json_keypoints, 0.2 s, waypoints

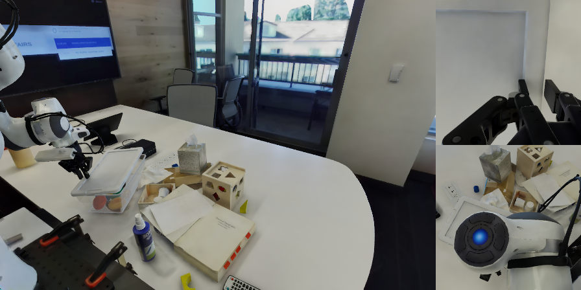R 395 370 135, 11 -5 -99, -49 87 -9, 26. Camera 8 -525 666, 77 45 -45, 50 -87 -1
{"arm": {"points": [381.9, 375.9, 254.1, 405.8, 350.6, 137.0, 383.6, 390.3, 132.8]}}

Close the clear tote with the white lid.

{"arm": {"points": [389.6, 379.1, 251.4, 402.3, 362.3, 132.8, 392.7, 379.8, 131.0]}}
